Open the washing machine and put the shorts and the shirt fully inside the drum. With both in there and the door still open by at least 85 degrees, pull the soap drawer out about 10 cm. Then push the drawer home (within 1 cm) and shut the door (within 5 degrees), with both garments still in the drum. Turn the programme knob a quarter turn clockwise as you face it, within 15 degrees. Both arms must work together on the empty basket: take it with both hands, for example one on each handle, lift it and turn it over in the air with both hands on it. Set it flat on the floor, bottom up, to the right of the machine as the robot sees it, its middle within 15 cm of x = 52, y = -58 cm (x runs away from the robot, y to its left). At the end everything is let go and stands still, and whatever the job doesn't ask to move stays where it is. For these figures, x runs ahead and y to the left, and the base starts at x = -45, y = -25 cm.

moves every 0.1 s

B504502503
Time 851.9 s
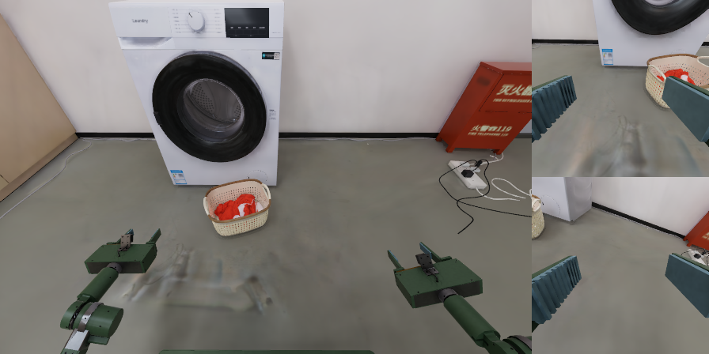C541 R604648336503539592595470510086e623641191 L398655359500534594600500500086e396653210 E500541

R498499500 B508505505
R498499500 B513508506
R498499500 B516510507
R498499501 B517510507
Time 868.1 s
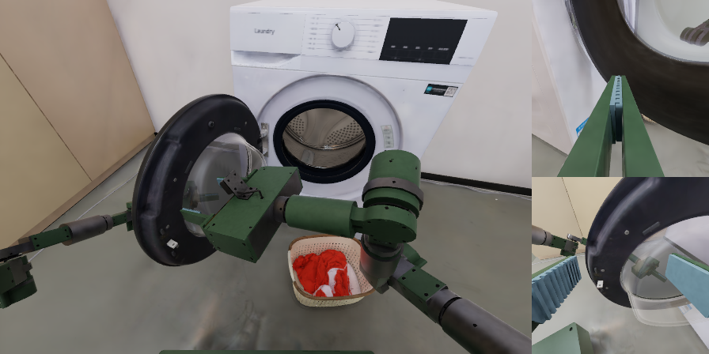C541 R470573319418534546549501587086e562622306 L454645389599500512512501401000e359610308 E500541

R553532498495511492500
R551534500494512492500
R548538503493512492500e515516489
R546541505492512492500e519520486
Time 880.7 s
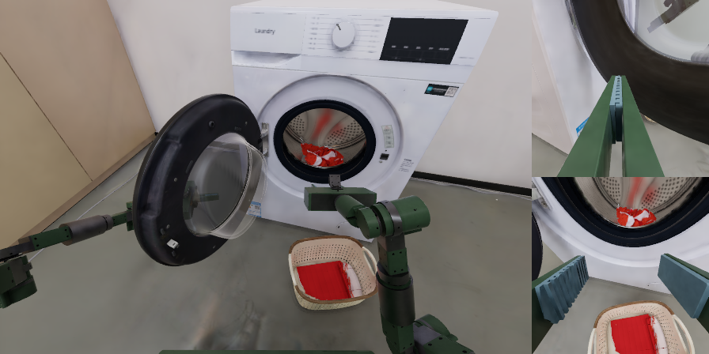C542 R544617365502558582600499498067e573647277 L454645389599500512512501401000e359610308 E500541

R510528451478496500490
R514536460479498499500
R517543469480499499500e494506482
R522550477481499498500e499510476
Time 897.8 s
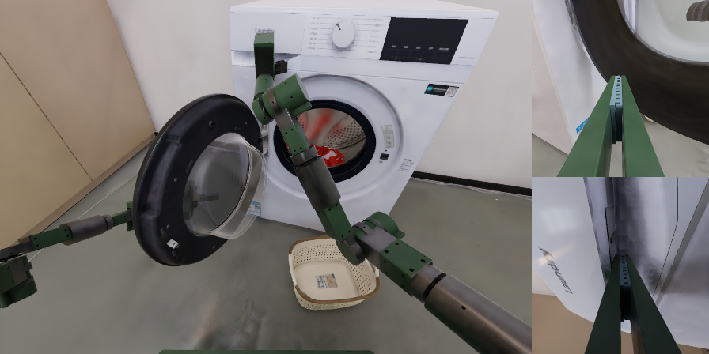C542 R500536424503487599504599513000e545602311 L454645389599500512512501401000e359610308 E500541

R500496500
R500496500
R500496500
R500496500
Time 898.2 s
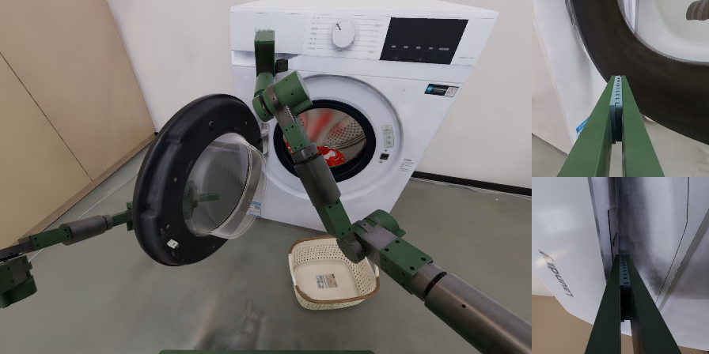C542 R500535424504488599504599512000e545601312 L454645389599500512512501401000e359610308 E500541

R500497500
R500500500
hold
hold
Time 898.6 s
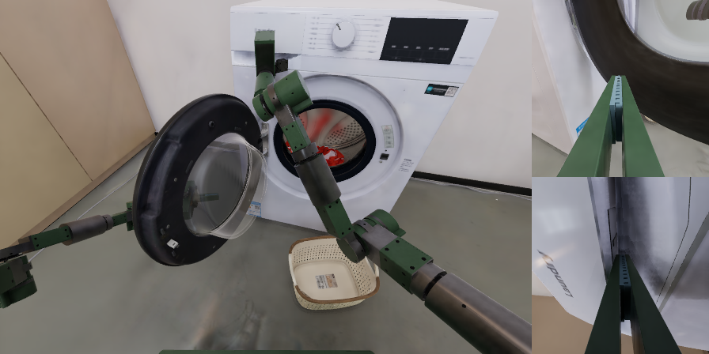C542 R500535424504488599504599512000e545601312 L454645389599500512512501401000e359610308 E500541

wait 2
R499499499
R499499499
R498499492
R496498485
R493500479
R492500475
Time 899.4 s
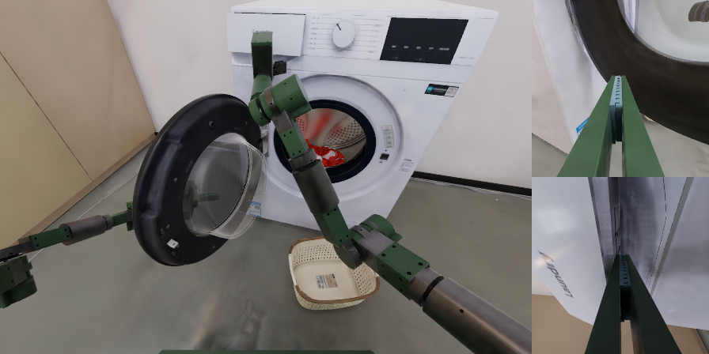C542 R499536418504489599503599511000e543603309 L454645389599500512512501401000e359610308 E500541

R492499473
R491499473
R491500473e498504496
R491500473e499504497
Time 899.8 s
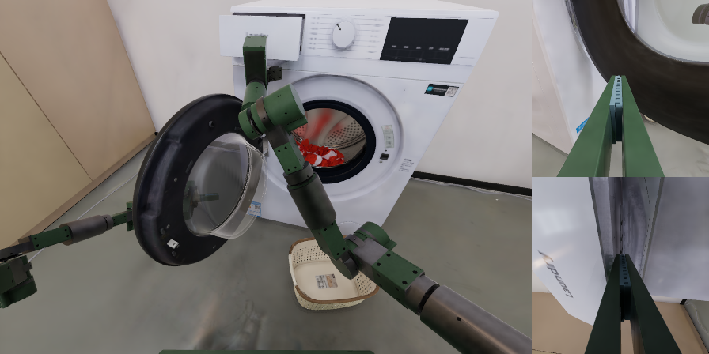C542 R495536406504489599503599511000e541606306 L454645389599500512512501401000e359610308 E500541

R493499478
R494499482
R496498490
R498499497e502498503
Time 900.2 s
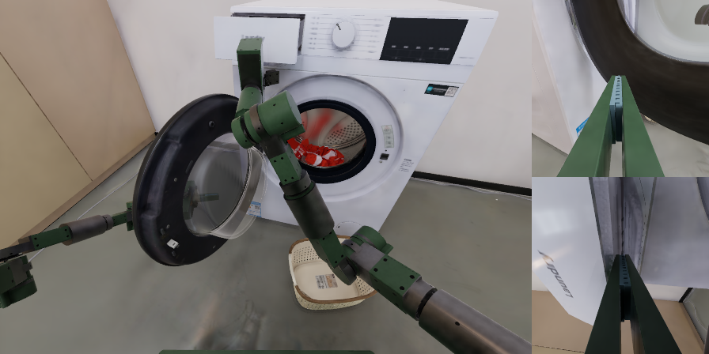C542 R494536400504489599503599511000e540607304 L454645389599500512512501401000e359610308 E500541

Re503498504
R499498500
hold
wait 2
R501499504
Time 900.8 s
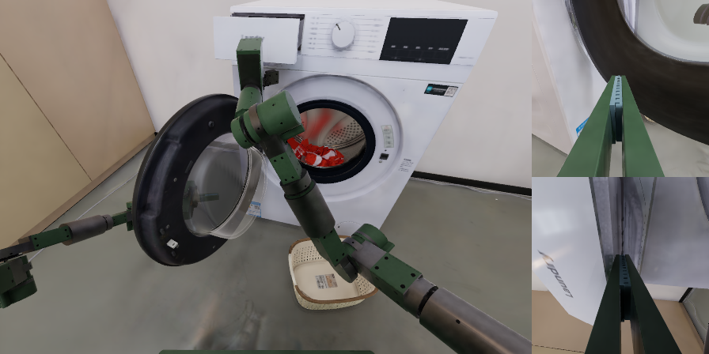C542 R494536401504489599503599511000e541607305 L454645389599500512512501401000e359610308 E500541

R502499509
R505500518
R507500525 Le503511493
R509499529 Le504514492
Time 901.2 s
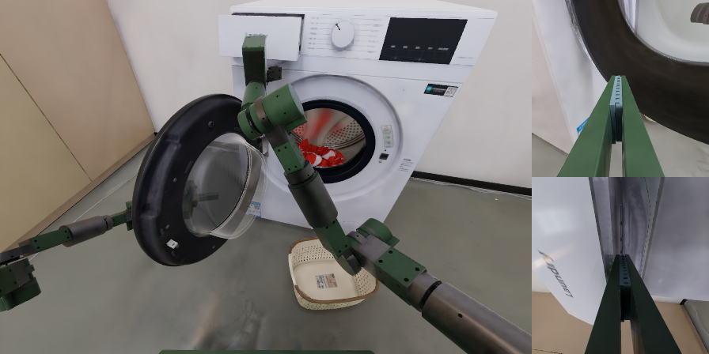C542 R496536409504489599504599511000e543605308 L454645389599500512512501401000e359611307 E500541

R510499530
R509500529
R508500527
R507499522 Le506515491
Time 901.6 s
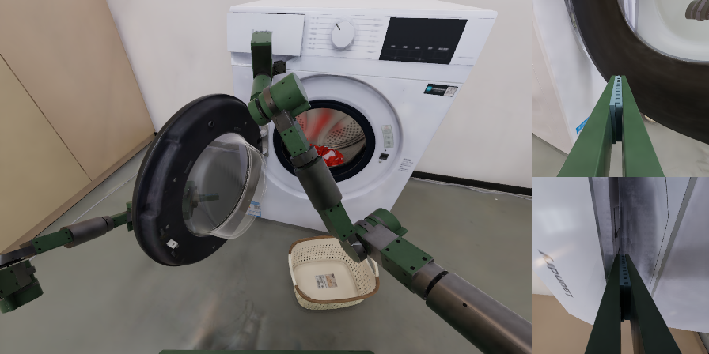C542 R499536421504488599504599512000e547601313 L454645389599500512512501401000e360613307 E500541

R506499517 Le507516491
R504500512
R504500509
R502502505
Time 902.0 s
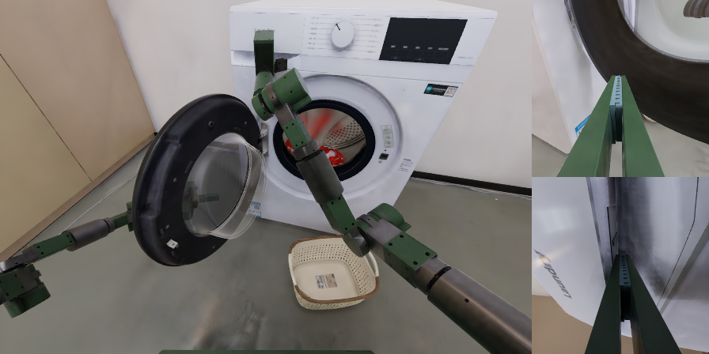C542 R500535425503488599504599512000e548599314 L454645389599500512512500401000e361616305 E500541

R501504503
R501506500
R501508499 Le504507496
R499507491e494508492 Le504507496
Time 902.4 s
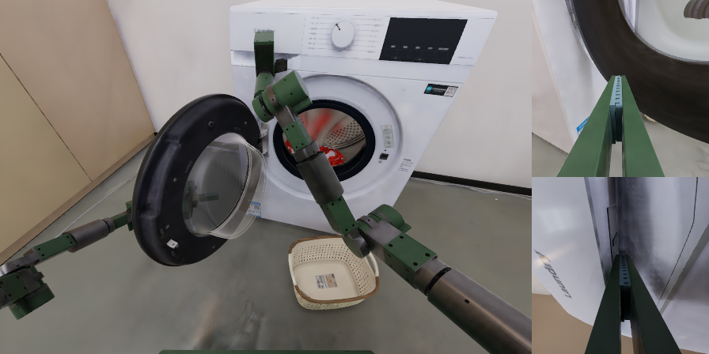C542 R500535424503487599504599513000e548600314 L454645389599500512512501401000e362617304 E500541

R496504483e491509490
R497503476499500499500
R500501471499500496500
R515498472501498487514 L503500496
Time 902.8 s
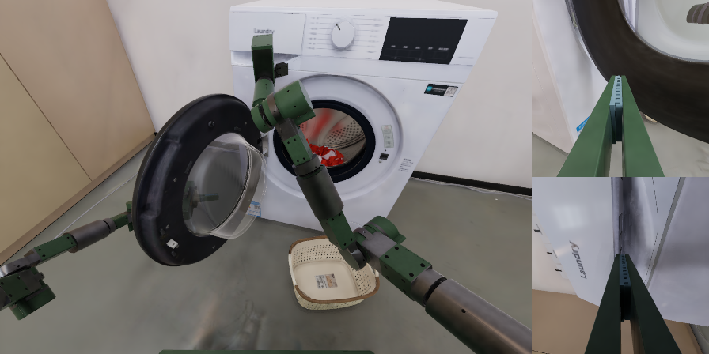C542 R500534413501486599511598514004e549606311 L454645388599500512512501401000e362618303 E500541

R530495474503496479511 L507500492
R545495477503496474515 L513500485500499501500
R551493478503495470512 L518500479
R552491477504494470516e560510510 L517501479499498500500
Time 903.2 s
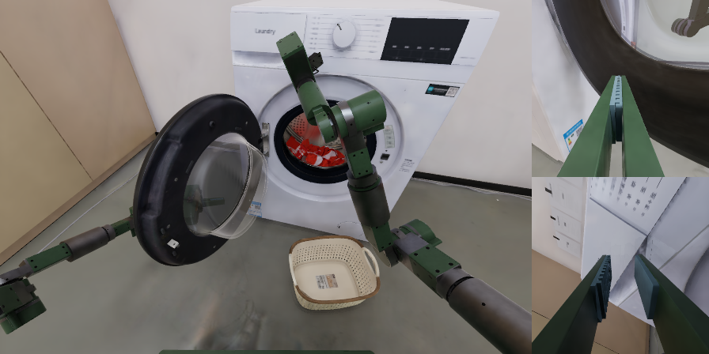C542 R518530402486482597550584522028e572612316 L461644381599500513513500401000e359621298 E500541

R553492478504495470512e557506506 L517500481
R552493478503495471515 L514501487500499500500
R551491476504495469512 L512501491500498501500
R553491477504495468516e565484505 L515500491
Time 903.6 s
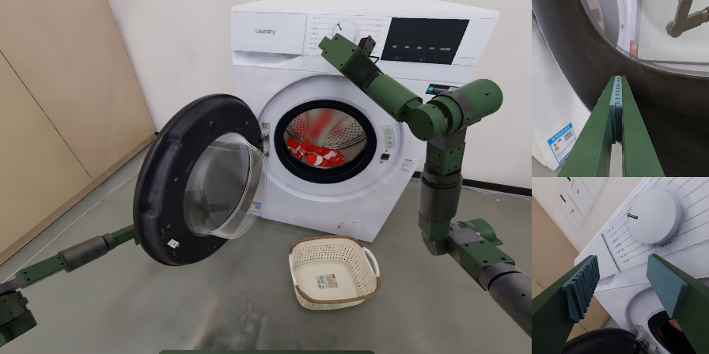C542 R539526391470487595581549532053e602608319 L468644376599501515515500401000e357625293 E500541

R553491478503495469513e554484500 L518500491500498500500e506513490
R551491478503495472515 L525500491501497500500e511516489
R549491478504495472512 L532501490501497500500
R538494484503497479507e530484497 L536500492500497500500
